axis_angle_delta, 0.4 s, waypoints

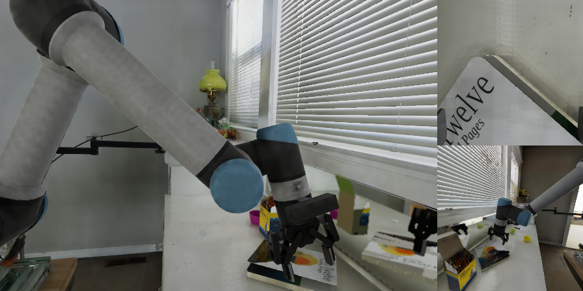R 661 -73 46, 24 -16 -96, -97 -1 -24, 85. Camera 347 -496 354, 26 96 -12, 97 -26 2

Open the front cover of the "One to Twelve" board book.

position: 0.5 0.6 2.4; rotation: 0.71 -0.67 0.22 3.9
